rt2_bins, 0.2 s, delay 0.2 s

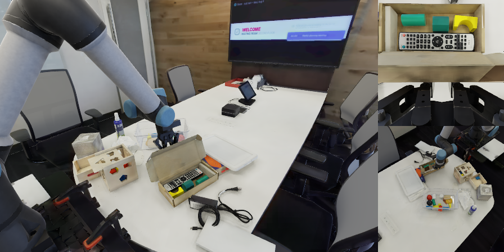R 574 26 132, -7 -25 -97, -97 25 1, 23. Camera 67 -512 636, 69 56 -45, 62 -78 -3

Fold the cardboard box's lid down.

0 126 118 129 128 128 128 185
